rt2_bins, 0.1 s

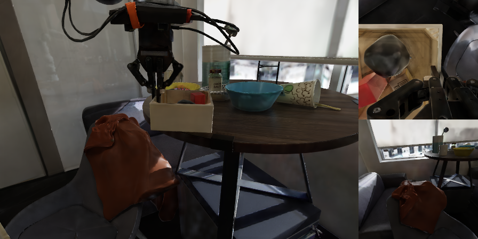R 396 -299 88, -13 -3 -99, -51 86 4, 6. Camera 67 -609 209, 75 56 -36, 58 -81 -5

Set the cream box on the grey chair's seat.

0 122 138 127 127 128 125 254
